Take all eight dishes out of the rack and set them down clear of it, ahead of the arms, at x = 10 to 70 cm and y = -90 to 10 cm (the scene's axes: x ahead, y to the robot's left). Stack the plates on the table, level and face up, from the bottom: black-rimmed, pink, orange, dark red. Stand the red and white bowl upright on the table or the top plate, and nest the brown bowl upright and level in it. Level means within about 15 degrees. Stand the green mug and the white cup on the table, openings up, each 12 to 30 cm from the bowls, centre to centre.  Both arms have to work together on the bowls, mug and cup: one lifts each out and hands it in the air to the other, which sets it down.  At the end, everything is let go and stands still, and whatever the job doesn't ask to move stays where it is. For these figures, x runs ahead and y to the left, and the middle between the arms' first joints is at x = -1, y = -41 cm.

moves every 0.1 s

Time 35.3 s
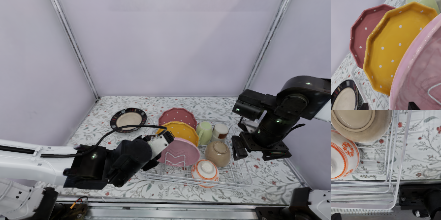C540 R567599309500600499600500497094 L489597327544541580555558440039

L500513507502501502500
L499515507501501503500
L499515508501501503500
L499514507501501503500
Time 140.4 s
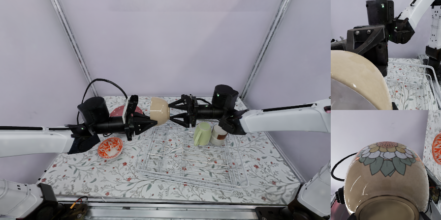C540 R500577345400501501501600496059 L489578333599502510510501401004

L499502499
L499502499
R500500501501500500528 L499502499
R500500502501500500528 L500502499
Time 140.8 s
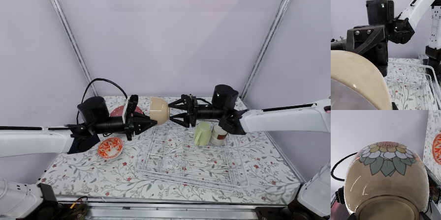C540 R499577345400501501501600497072 L489579333599504511511499401004

R500500501501500500526 L500502499
R500504501 L500497499502501498497
R500503501 L500496499504501498497
R501503501 L500496499504501498497
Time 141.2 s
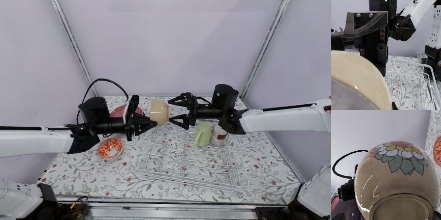C540 R499576345400500501500600499086 L489579333599505511511495401004

R501503501 L500496498504501498497
R515503501496501497500 L485498498504501503497
R529504500495502494500 L470500498504501508497
R531504499495502494500 L469501497504502508497
R533507496493504488500 L466505497505501514497
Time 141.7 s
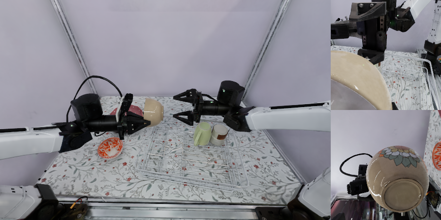C540 R504574348400501505501600500086 L483579334599509511512495401004

R528518490489504482500 L470511495505503520497
R525532491483505475500 L468518494504503526497
R525535495481507472500 L466514496505503528497
R526534500481509471500 L464514494506504529497
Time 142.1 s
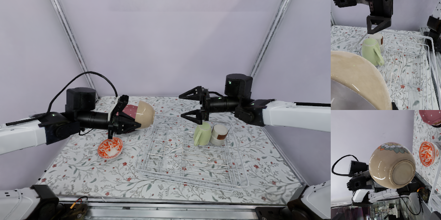C540 R511573348402516511516599495086 L473582333594532511512498401004

R528536501481510470500 L463519491505504530497
R529538498480510470500 L461523491504504531497
R530539496480511469500 L460524492503503532497
R531538495480511469500 L459523493503503532497
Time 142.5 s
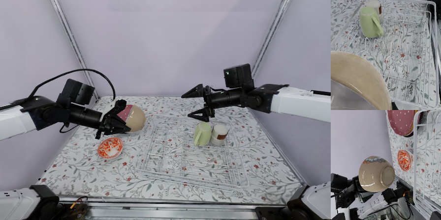C540 R516576351410539519536592483086 L463586332582556510510503401004

R532538495480511469500 L459522494503504532497
R533540495479510469500 L458524494502504532497
R533544495478511469500 L457524495502503533497
R534546494477511469500 L457522495502503533497
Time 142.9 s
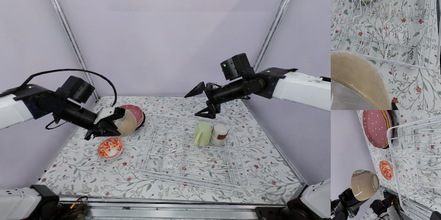C540 R522578355423559524552580470086 L452592331563577510507507401004

R535543492477511469500 L457521496502503533497
R536539491478511469500 L457520496502503532497
R536537489478511469500 L457521496502503533497
R537537487478511469500 L458522496501503533497
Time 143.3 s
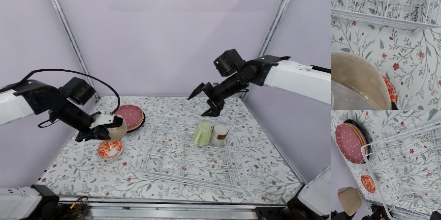C540 R528583358441577524565563456086 L441598330539591511505510401004

R537537486478512469500 L459522497501503533497
R537537486478513469500 L464525498501503532497
R537537484477513469500 L467528498501503531497
R534536482478513469500 L474533498500502525497
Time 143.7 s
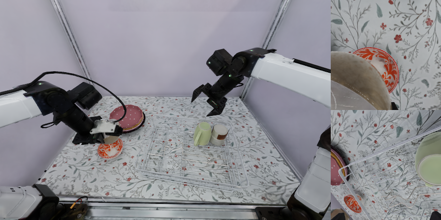C540 R535588362462590521571542443086 L434603330515598513500513401004

R530534479478512471500 L478538496499501520497
R526530476480510475500 L482534497499500514497
R523529475481508478500 L488525500500500510497
R521528475482507480500 L492517502501500507497
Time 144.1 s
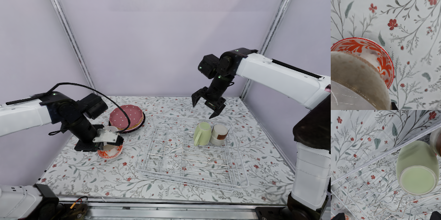C540 R538594363480597514572525435086 L431612329506599511497512401004

R519527476483506481500 L493514502500500506497
R517525477484506483500 L492514499499500505497
R516521476486505485500 L492512498499499506497
R515518476487504487500 L491511497498500506497
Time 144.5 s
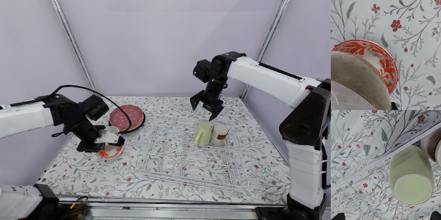C540 R539599363488599510571516431086 L431613330506599513497513401004

R514516477487503488500 L491508497498499506497
R513517478487502489500 L491508496498500505497
R512519478486502489500 L491508496498500506497
R513518477487502489500 L491508496498500506497
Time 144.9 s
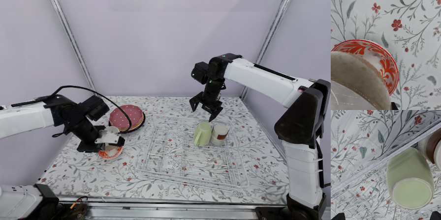C540 R539601364491599508571512430086 L431614330505599513497513401004

R513514477488502490500 L492506496498500505497
R513510476489502491500 L494505496498500504497
R512509476489502492500 L496502497
R512508476489502492500 L497501497
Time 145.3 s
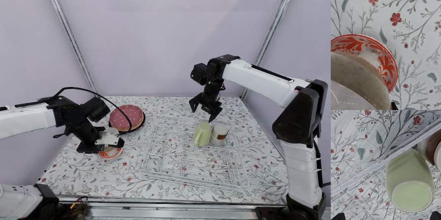C540 R539602364492599507570511430086 L429615329502599512497513401004

R512509476489502492500 L498501497
R512508477490501492500 L499500498
R511508481491501493500
R510507485493501494500
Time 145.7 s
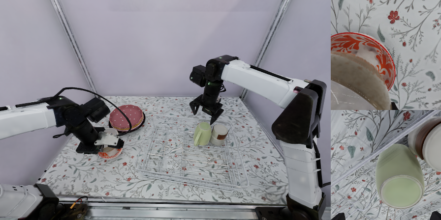C540 R540602360496600503570505429086 L429615329501599511497511401004

R509506490494501496500
R506505493496500497500
R503503496
R501501499
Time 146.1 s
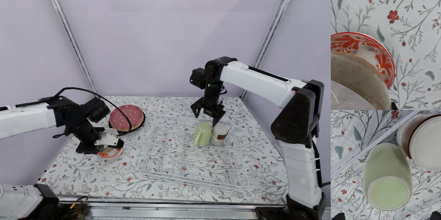C540 R542604357500600498570499428086 L429615329500599511497511401004

hold
hold
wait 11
R500509501 L501508500
R500517501 L502514501
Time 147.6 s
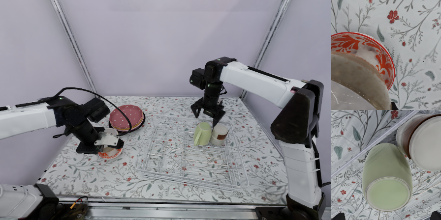C540 R542605357500600497570498428086 L429616329500599511497511401004

R500521500 L502517501501500500497
R500517500 L502518501
R499510502504500503500 L503515503
R499506502504500503500 L503513504503499499497
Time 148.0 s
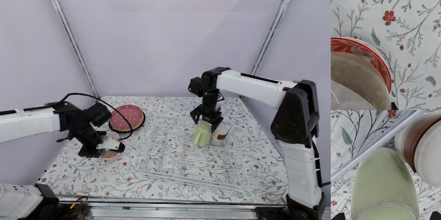C540 R543614357502600494570494428086 L429621328500599510495510401004

R499502502504500503500 L503511504503499499497
R498497502505500504500 L502511503
R499494501504500503500 L501508503
R500495499504500503500 L501508503
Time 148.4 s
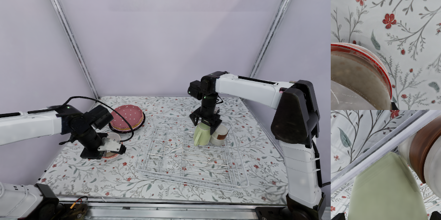C540 R543617357502600495570495428086 L430623328501599511495511401004

R500494499504500503500 L501508503
R501496498504500503500 L500509503
R500493499504500503500 L499507502
R500490500504500503500 L499505502
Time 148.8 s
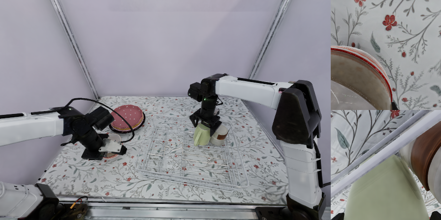C540 R543619357502600495570495428086 L430625328501599511495511401004

R500487500504500503500 L499503502
R500487499503500503500 L499502502
R501487499503500503500 L499503502
R501487499503500502500 L499503502
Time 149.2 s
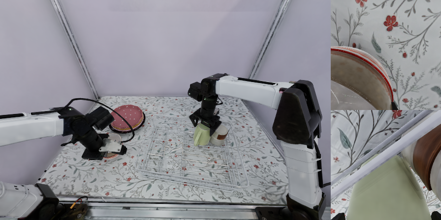C540 R543619357501600496570496428086 L430625329501599512495512401004

R501488499503500502500 L499502501
R501493499 L499501501
R501499499
R500504499
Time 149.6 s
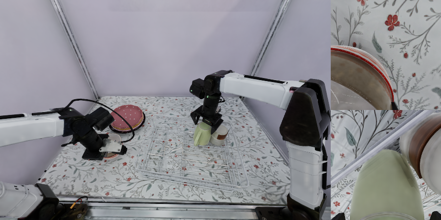C540 R543615357499600499570500428086 L430625329501599512496512401004

R500504500
R500504500
R500503500
R500503500
R500503500
R500503500
R500503500
R500503500
R500503500
R500503500
R500503500
R500503500
R500502500
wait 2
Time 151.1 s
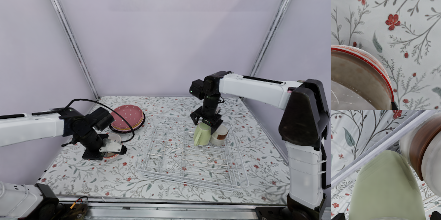C540 R543616357499600499570500428086 L430625329501599513496513401004

hold
hold
R500500500500500500460 L500500500500500501521
R500500500500500500460 L500500500500500501521
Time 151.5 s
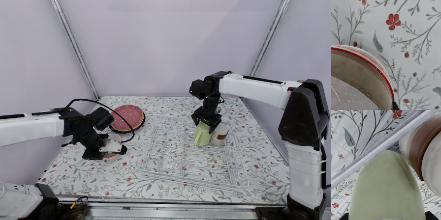C540 R543616357499600499570500428070 L430625329500599514496514401014

R500500500500500500460 L500500500500500500518
R500499500500500500460 L500501497
R500499500500500500460 L500501496
R500499500500500500460 L500501496
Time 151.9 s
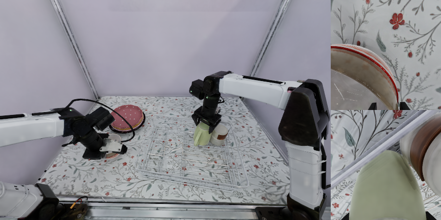C540 R543616357499600499570500428068 L430625330500599515496515401023

L500486494
L499471492
L500471493
R502491491497501498490 L503463495499500497500
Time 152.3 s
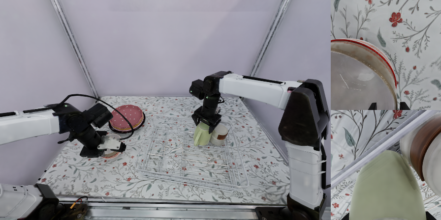C540 R543616357499600499570500428068 L430619329500599515496515401023

R504483483494502496490 L502464492497500496500
R501470480495502497490 L505465491495499491500
R497458478497502498490 L509466492494499486500
R494447483503501503490 L511473493493499483500
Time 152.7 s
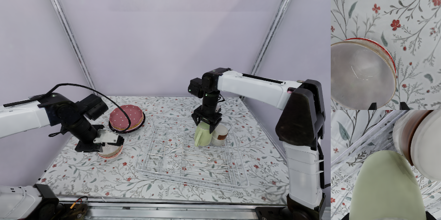C540 R542611354502600495569495428068 L431610328507599514499514401023

R491442489508500507490 L514477495492500482500
R491444493511499509490 L516482496493501483500
R493437490514498513490 L520481497493502481500
R494429488517496517490 L523479499493502479500
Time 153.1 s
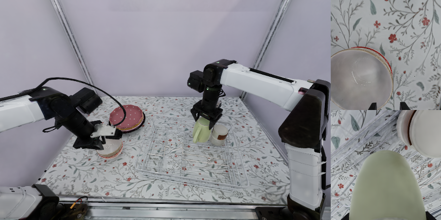C540 R539602353498600501571502429068 L434606328521597509504508400023

R496438488515497515490 L519482500495502483500
R494447490515494517490 L521482501495503481500
R490460492514490519490 L523482500494503480500
R485469494514486521490 L526479503493502477529
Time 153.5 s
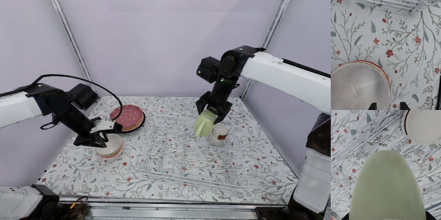C540 R540591349487599510572516433068 L438603328535594504507502400028

R479466498517484525490 L529476505494502475529
R475460502521483528490 L530475505494502473518
R473457504523482529490 L531474505495501472500
R471456506523482530490 L532473507495501472500
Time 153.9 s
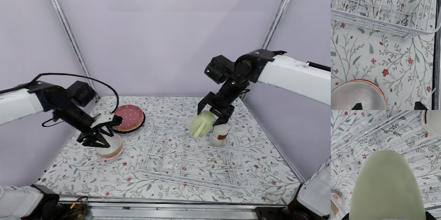C540 R537589346470594517577534446068 L444599329552585499508494400052

R469456507523482530490 L533472508495501471500
R468457509524482531490 L532472508495500471500
R467457509524482531490 L531471509494499471500
R466454508525481532490 L530470508494499471500
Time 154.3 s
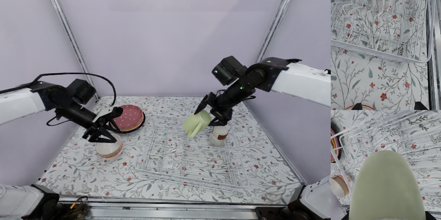C540 R532588345452585521576552460068 L451594331569572497507489401052

R464450509526481533490 L530472507493499471500
R463449508527481534490 L529475506492499471500
R463448507528481535490 L528476506492499471500
R462447506529480535490 L527475506492500471500
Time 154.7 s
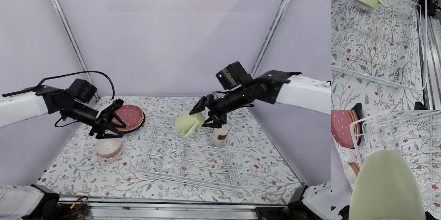C540 R526588345435573522569569476068 L458589333583555496508481402052

R462445506529480536490 L527472506493500471500
R463443505530479536490 L527469505494501471500
R464442504531479537490 L526467504495501471500
R466441502532479537490 L526464503496501471500
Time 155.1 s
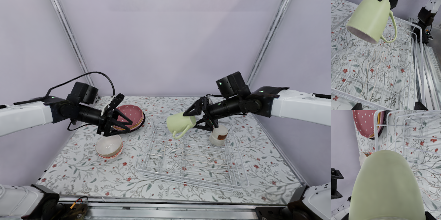C540 R518590346420556519556583492068 L465587336593536497508470405052

R467440501533479537490 L525462502497502471500
R473440501529483532490 L519466501500503477500
R475443500528483531490 L516465501501503479500
R478449499527484529490 L514468501502503481500
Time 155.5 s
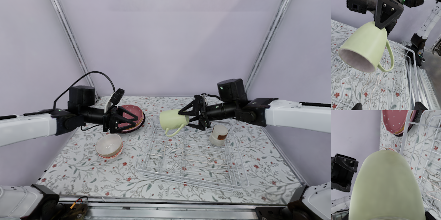C540 R512586346409537516539592509068 L470581338599517499504466406052

R480455497525484527490 L513474499500503483500
R483457496523485525490 L510481499500503486500
R485455495523486524490 L507484499501503489500
R487453494523486524490 L505486498502503491500
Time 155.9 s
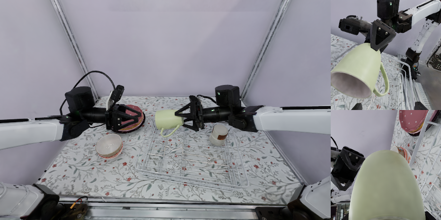C540 R508588347404525511527595519068 L473577338600505498500463407052

R489455493523487523490 L504489497502503493500
R490457493521488522490 L503493496502503495500
R492459492521488521490 L502496496502502497500
R495458492519490518490 L501498497502502498500
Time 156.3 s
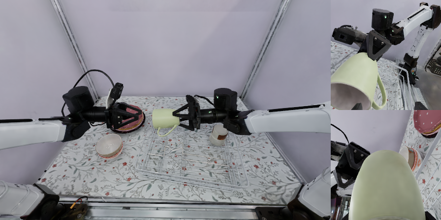C540 R505588347401515506516595526068 L474574338600501498498464407052

R498458492518492516490 L501500497
R500458491516494514490 L501501497
R501460492515495513490 L501502497
R501463492514495511490 L501502498
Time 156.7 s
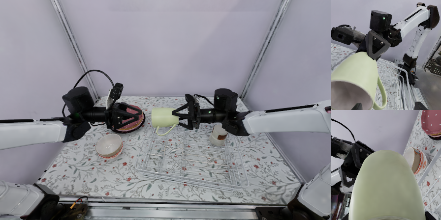C540 R504586347401511504512595529068 L474574338600500497497465406052

R502464493513495511490
R502465494513496510490
R501468495512497509490
R501472497511499508490
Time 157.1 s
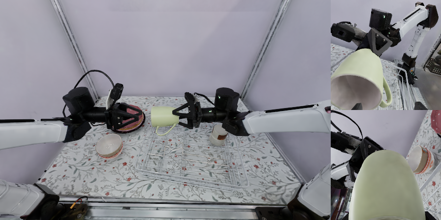C540 R504583345400507500507594533068 L474574338600500496496465406052

R502475499509500507490
R502480500507501505490
R501487501504501503490
R500495503
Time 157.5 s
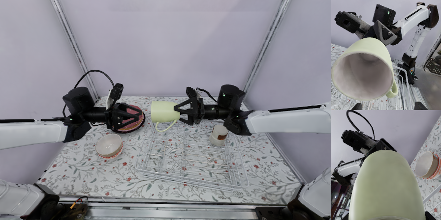C540 R504576344400501500501591540068 L474574338600500496496465406052

R500502504
R499504504
R499504504
R499504503
R499504502
R499504502
R499503503
R499503502
R499503502
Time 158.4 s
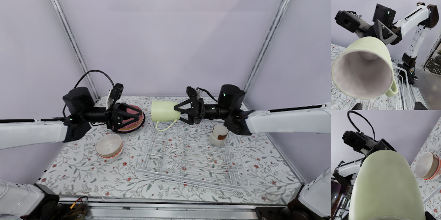C540 R504576344400501500501592540068 L474574338600500496496465406052

R499502502
R499502502
R499501502
R499502502
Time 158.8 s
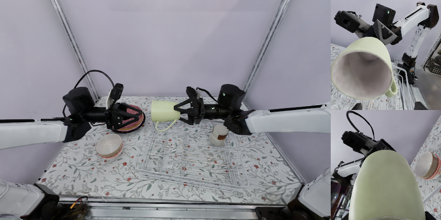C540 R504576344400501500501592540068 L474574338600500496496465406052

R499502502
hold
hold
hold
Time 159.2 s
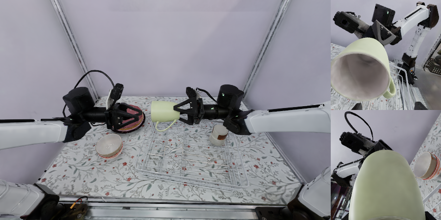C540 R504577345400502500502592539068 L474574338600500496496465406052

hold
L512499499
L523499497
L527499497500501501500
L525495501
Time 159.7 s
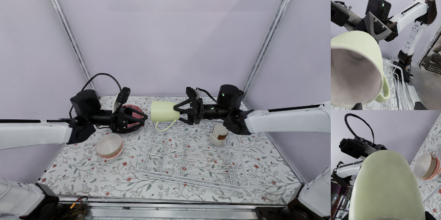C540 R504577345400502500502592539068 L480577334600502492493462408052

L520490507503497499500
L518487507505497498500
L517488506505497498500
L515487506505498498500
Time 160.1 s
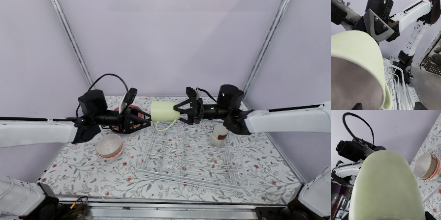C540 R504577345400502500502592539068 L485578334600503492494460408052

L511486506505497498500
L510486506505498498500
L511487505505498498500
L512487505505498498500
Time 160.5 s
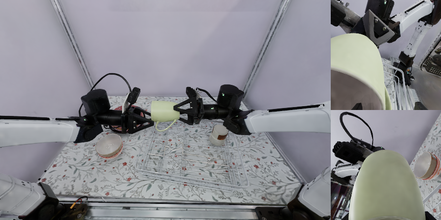C540 R504577345400502500502592539068 L488577334600503492494460408052

L511488505505498498500
L507488506505498498500
L505488506505498498500
L503488505505499498500
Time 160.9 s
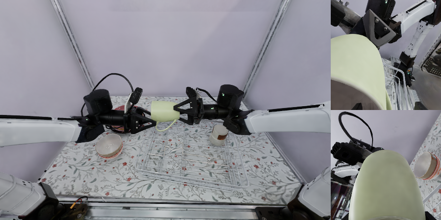C540 R504577345400502500502592539068 L489577334600504493495460409052

L503487505506499497500
L503487505506499497500
L503487505506499497500
L503488504505499497500
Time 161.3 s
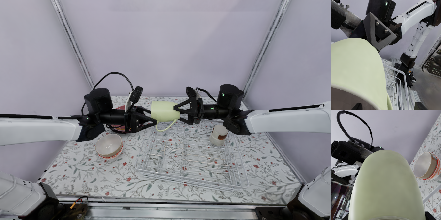C540 R504577345400502500502592539068 L490576335600503493495462408052

L502490502504499498500
L501494501503499499500
L500497500
hold
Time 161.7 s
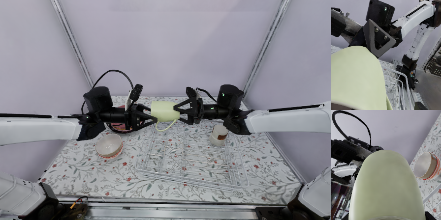C540 R504577345400502500502592539068 L490575336600502494495464407052

hold
hold
L499499499500501500460
L499499499500501500460
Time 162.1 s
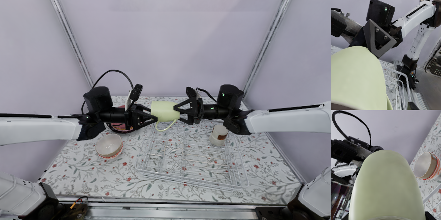C540 R504577345400502500502592539068 L490575336600502495496465406025

L499499499500501500462
L499499498500501500487
L499499497499501500495
L500499498499501500495
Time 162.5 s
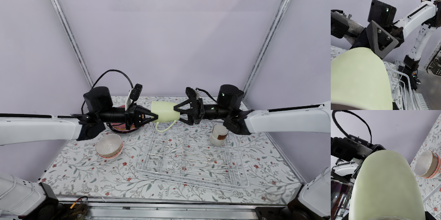C540 R504577344400502499501592539068 L490575336600502496497466406005

L499499498499501500495
L499499498
L500499498
R500500502501501500526 L500499498
R500500501501501500526 L500499498
R500500501501501500525 L500499498
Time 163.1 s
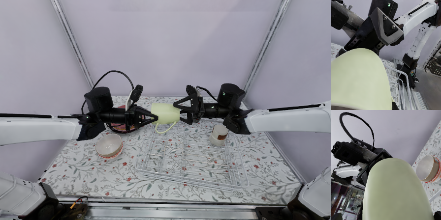C540 R504575345400500501500591542092 L490576336600504495496463407005

R501506498 L500495499
R501509496498498498500 L500494500503500498496
R501509495497498498500 L500494501503499497496
R501509495497498498500 L500494501503499497496
